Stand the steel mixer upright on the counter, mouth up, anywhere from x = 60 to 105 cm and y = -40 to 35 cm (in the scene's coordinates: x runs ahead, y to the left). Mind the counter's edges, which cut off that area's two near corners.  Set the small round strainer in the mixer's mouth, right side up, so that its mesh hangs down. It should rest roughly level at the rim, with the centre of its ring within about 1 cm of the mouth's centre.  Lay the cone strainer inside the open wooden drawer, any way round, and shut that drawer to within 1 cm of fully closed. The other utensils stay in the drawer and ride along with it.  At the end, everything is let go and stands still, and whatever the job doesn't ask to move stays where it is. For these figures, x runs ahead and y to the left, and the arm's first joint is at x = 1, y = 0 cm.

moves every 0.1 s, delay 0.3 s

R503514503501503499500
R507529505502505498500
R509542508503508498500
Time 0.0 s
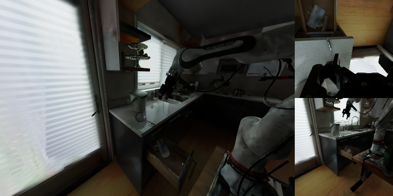C517 R528549390467594496437475427089e645486318

R508535508503507498500
R510536509504507498500
R511537511505508498500
R513542513505510497500
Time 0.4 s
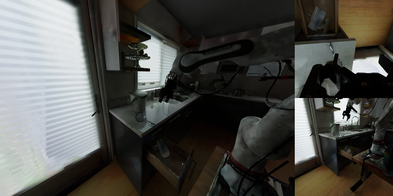C517 R530556391468595496434475429089e645486318

R511533511505508498500
R511534511505508497500
R511536512505509497500
R512542514505510497500
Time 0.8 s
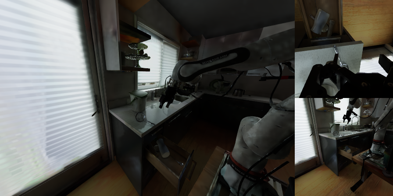C517 R532568392470596500429478433089e644486318

R509533512504508498500
R510535512505508498500
R510537513505508498500
R512543513505509497500
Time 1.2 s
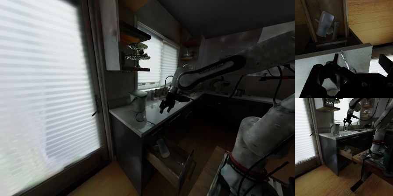C517 R535578394473596504424481437089e642486318

R510533511504507497500
R510535512504508497500
R509536513505508498500
R511542514505509498500
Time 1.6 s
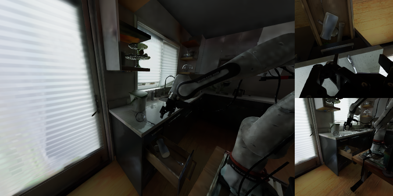C517 R538590396476597508420484442089e639485319

R509533511504507498500
R509535511504507498500
R509537512505508498500
R510542513505509497500
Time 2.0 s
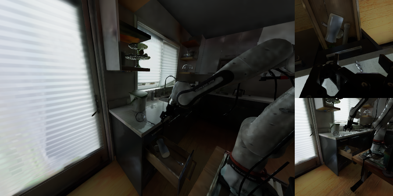C517 R540600398479597512416488448089e635485322

R508534510504507498500
R507536510503507498500
R507537511503508498500
R509543512504509498500
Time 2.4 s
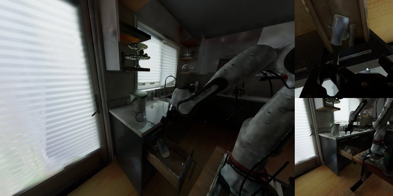C517 R543611400482597516412492453089e629485327

R506534510503507499500
R505537509502507500500
R504538510502507500500
R503541512503508500500
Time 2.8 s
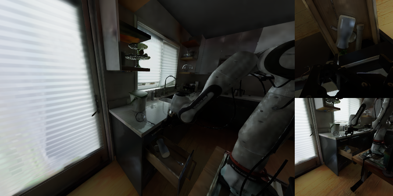C517 R546622403487597520409497459089e623485334

R499545514502508500500
R495548517501508501500
R492543518500507502500
R488543521500506502500
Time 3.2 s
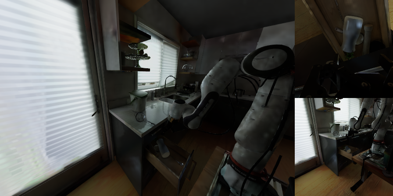C517 R550633404492596525406501465089e618488345

R485540520500505502500
R484535519501505501500
R486526514500503501500
R488521513501503501500
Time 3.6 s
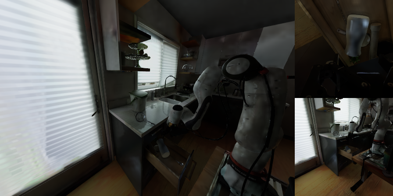C517 R550645409494596527404502471089e613493359

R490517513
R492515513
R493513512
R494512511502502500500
